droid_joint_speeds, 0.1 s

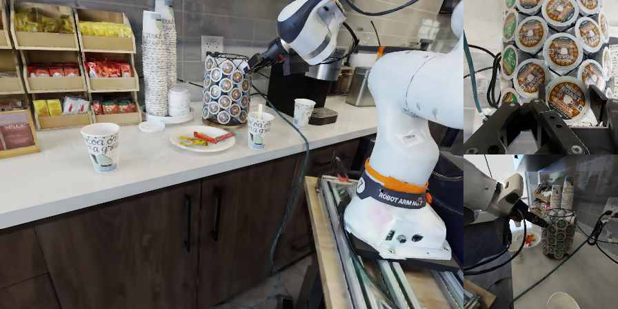R joints 24 -29 -77 -153 10 195 -43, 452 367 236, 41 67 -61, -85 53 1, 50. Camera -521 286 376, 89 11 -45, 17 -98 9

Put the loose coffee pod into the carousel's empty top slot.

[0.14, -0.01, -0.11, 0.05, 0.00, 0.03, 0.00, 0.88]
